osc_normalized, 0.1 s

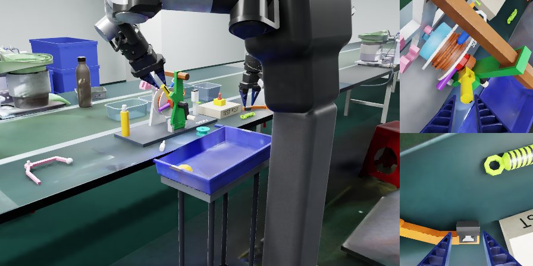R 401 -378 32, 1 2 -100, 31 95 2, 40. L 421 136 198, 2 -64 -77, -73 -53 43, 25. Camera -569 1004 473, 64 -69 -33, -73 -68 1

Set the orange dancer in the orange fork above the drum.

[0.003, 0.002, 0.015, 0.000, 0.000, 0.000, 0.22, 0.000, 0.000, 0.000, 0.000, 0.000, 0.000, 0.51]
